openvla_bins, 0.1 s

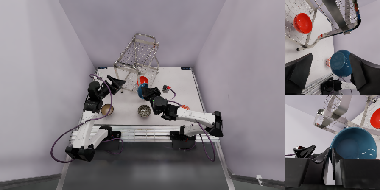R 9 -46 739, -27 -82 50, 47 35 81, 5. L -148 -74 777, 53 -62 58, 46 -37 -81, 85. Camera 982, -2 -52 -86

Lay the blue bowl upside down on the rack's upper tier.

127 128 129 128 129 128 0 133 130 130 124 141 123 254
